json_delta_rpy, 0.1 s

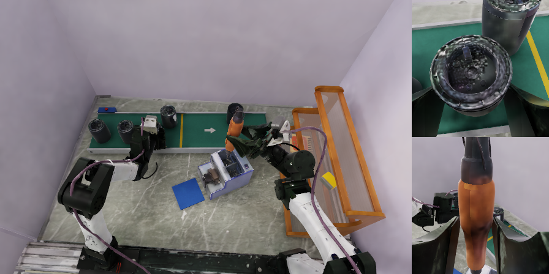R 325 -95 368, 51 81 31, 85 -53 -2, 39. L 485 218 84, 96 -3 -28, -4 -100 -1, 69. Camera -101 -22 985, 54 2 -84, 6 -100 2

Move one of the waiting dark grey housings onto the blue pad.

{"right": {"grip": 0.23}, "left": {"position": {"x": -8.0, "y": 0.6, "z": 14.4}, "rotation": {"roll": -0.5, "pitch": 3.1, "yaw": 0.9}, "grip": 0.62}}
